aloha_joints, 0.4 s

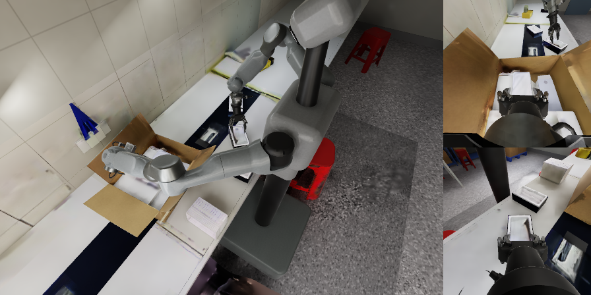R joints 40 51 -124 86 36 33 -45, 338 -180 59, -39 40 -83, 72 69 0, 74. L joints 155 44 -97 -47 -49 -10 68, 586 306 150, 6 -60 -80, -99 -10 0, 82. Camera -89 692 1163, 33 -51 -79, -84 -54 0
[2.714, 0.764, -1.690, -0.823, -0.861, -0.182, 1.186, 0.92, 0.701, 0.895, -2.167, 1.495, 0.627, 0.575, -0.783, 0.83]

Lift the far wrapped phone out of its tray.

[2.714, 0.764, -1.690, -0.823, -0.861, -0.182, 1.186, 0.93, 0.655, 0.874, -2.113, 1.477, 0.599, 0.559, -0.799, 0.82]
